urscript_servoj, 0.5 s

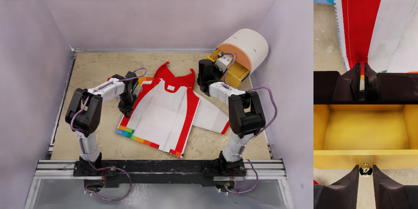R joints 14 106 64 10 56 27, 471 -322 143, 65 -69 -30, -73 -69 0, 21. L joints -24 109 73 -54 4 -5, 273 165 40, -4 -7 -100, -33 -94 8, 7. Camera -148 16 971, 46 0 -89, 0 -100 0
servoj([0.2498, 1.8424, 1.1138, 0.1793, 0.9813, 0.4793]) # right
rq_move(195) # right
servoj([-0.4259, 1.9048, 1.2801, -0.9404, 0.0764, -0.0813]) # left
rq_move(234) # left

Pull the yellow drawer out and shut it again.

servoj([0.2786, 1.8092, 1.1026, 0.0937, 1.0026, 0.5286]) # right
rq_move(254) # right
rq_move(255) # left
